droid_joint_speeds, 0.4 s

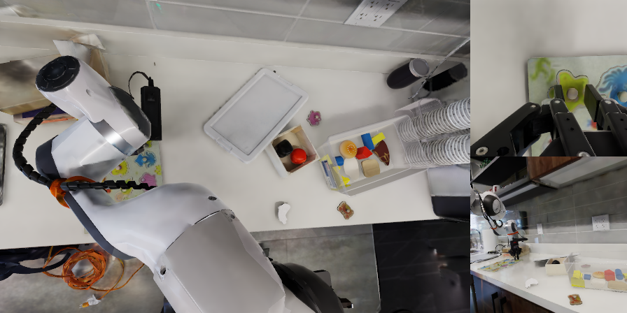R joints 20 50 15 -72 -19 112 -55, 620 363 28, -5 -14 -99, -99 -9 6, 26. Camera 454 200 700, 16 -17 -97, -4 -99 17

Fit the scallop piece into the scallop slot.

[0.00, 0.00, 0.00, 0.01, 0.01, -0.01, -0.01, 0.70]
